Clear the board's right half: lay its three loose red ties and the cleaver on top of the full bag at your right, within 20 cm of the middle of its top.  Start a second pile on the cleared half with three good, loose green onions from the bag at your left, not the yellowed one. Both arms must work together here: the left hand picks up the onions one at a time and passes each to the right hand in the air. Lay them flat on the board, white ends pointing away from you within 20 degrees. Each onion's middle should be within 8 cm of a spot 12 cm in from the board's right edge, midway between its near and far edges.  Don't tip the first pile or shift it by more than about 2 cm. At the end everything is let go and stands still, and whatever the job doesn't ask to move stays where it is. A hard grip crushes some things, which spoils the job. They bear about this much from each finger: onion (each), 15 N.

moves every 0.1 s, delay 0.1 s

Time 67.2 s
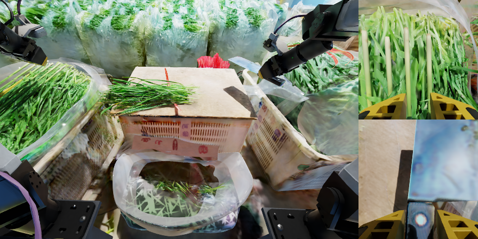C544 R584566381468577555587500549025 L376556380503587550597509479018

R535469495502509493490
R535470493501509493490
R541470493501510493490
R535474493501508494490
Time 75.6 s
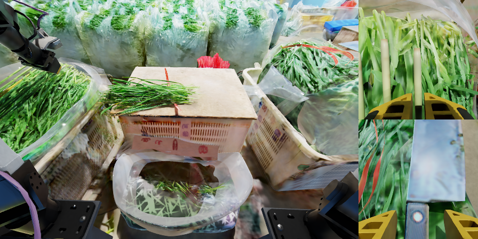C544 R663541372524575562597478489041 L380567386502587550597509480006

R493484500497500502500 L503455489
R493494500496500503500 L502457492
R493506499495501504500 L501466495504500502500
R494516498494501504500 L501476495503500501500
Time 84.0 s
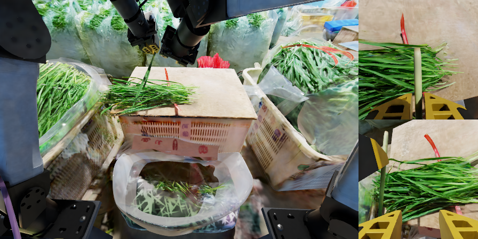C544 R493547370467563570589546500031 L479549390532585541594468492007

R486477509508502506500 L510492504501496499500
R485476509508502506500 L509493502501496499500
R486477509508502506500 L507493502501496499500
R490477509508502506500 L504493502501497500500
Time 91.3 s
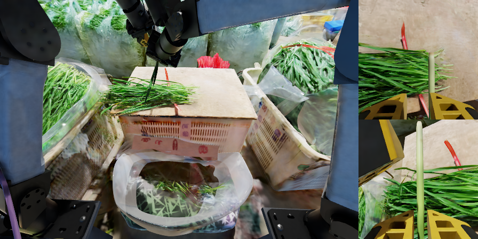C544 R482550377465556575586551502008 L474545392529586542595470497017

R514501504 L454482483503505505500
R521502506 L455482482504506505500
R520501505 L468482486505506503500
R529495510 L469483489505506503500
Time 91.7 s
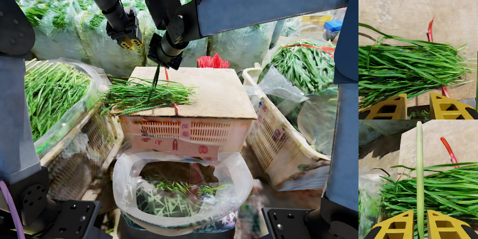C544 R485555378467560573587549499008 L459545388523588541597476497017

R534487513504499503500 L468485490506507504500
R540485515505498504500 L461486491507507504500
R530481513506498505500 L469483493507506503500
R528483514506497505500 L470481494508506503500
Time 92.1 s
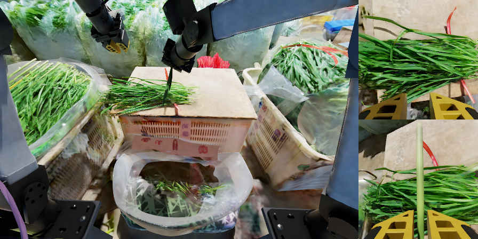C544 R497557382470561573588548496008 L447547386519590539598481495017

R528486515506496505500 L469482494508506503500
R534491518505496504500 L463485491507506504500
R529489516505496504500 L469483494507505503500
R526489517506496503500 L470483494508506504500
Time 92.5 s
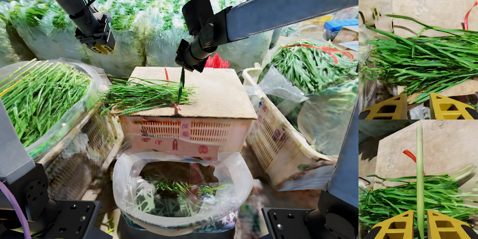C544 R507560387470562573587548495008 L435548384516590540599486493017

R524491518506495502500 L469484493508507504500
R529495522506496501500 L463485491508507505500
R525496519505497501500 L469483494508506504500
R524504521504497500500 L471483495508506504500
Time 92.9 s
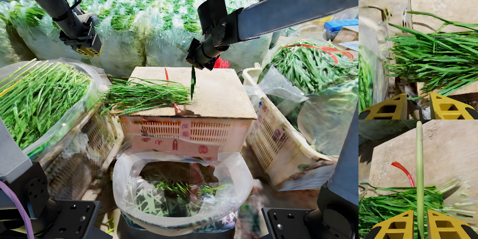C544 R516559392470560574587548496008 L423550383512590541599491491017

R521512523502496499500 L471484495508507504500
R524518528502496498500 L465486493507507505500
R519517525501497498500 L470485493507505504500
R517512528503497499500 L470485494507506505500
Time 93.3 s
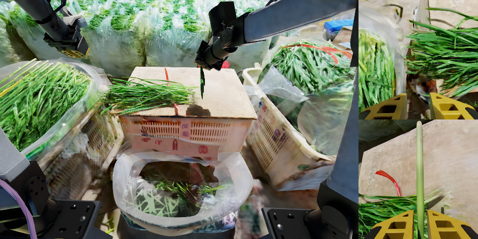C544 R524566397472564572589545494008 L411551381509590542599496489017

R515508532504497499500 L470487495507507505500
R518510537504497499500 L464487495507507506500
R517510530504497499500 L471488495507506505500
R518514529503497498500 L472491497506506504500
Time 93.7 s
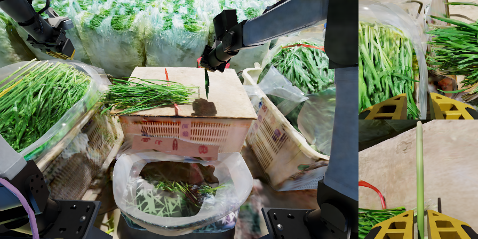C544 R529571406474564572590543494008 L399551380505590544599501487017

R516514531503497498500 L471493498506506503500
R518516537503497498500 L464494499506506503500
R516514528502497499500 L470495500505505502500
R519518526501497498500 L470499503504505502500
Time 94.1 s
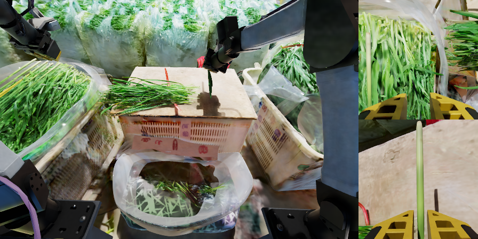C544 R534576414476564573591541494008 L388552378502589546599505486017

R519519527501497498500 L469501507504506502500
R520522532500497497500 L463500508505506502500
R517521522499498498500 L471495507505505502500
R516525516498498498500 L475494507505505502500
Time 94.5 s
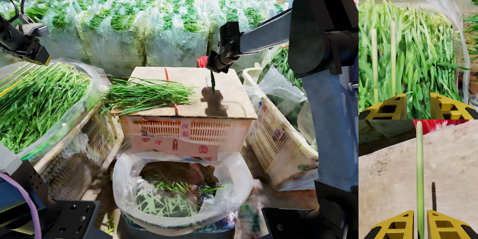C544 R539580423478564574592539494008 L377556377501589545599506485017

R513525511497497498500 L480493508505505501500
R511522513499497498500 L481494508505505501500
R511523510499497499500 L486494505504504500500
R510523506 L494493504504504500500
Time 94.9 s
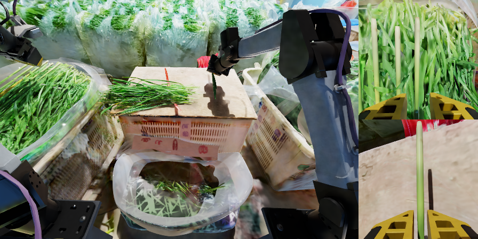C544 R541586426479565573593537494008 L371557378500589546598508483017

R508520506 L500490505504504499500
R506513506 L501489505504503499500
R505510507 L501489505504503499500
R505508507502498501500 L501490505504502499500
